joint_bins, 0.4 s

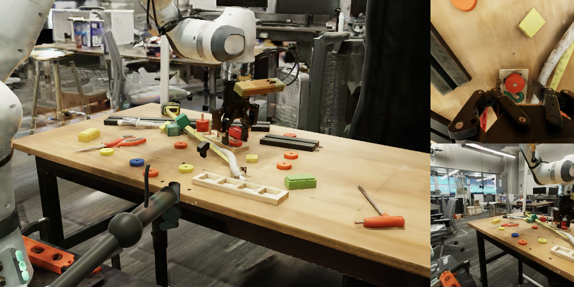R joints -12 32 4 -96 -1 127 -78, 668 -101 26, 0 0 -100, -94 35 0, 56. Camera -446 -809 437, 78 54 -30, 57 -82 0

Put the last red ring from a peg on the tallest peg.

128 128 128 128 128 128 128 172
